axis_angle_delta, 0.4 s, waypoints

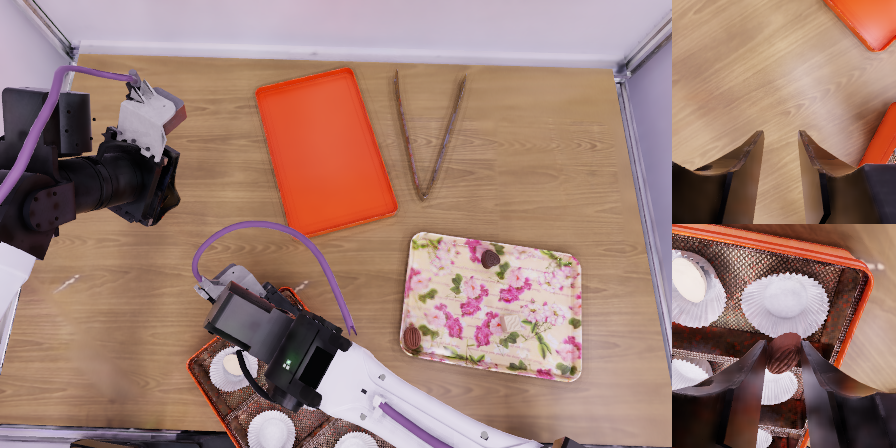R 199 82 81, 23 31 -92, 77 -64 -2, 28. L 381 244 197, 50 -28 -82, -49 -87 -1, 29. Camera 171 3 752, 29 1 -96, 3 -100 0

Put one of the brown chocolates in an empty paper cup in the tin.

right position: 0.9 0.4 0.7; rotation: 0.22 -0.84 0.49 2.8; gripper: 2.4
left position: 0.0 0.0 0.0; gripper: 2.8
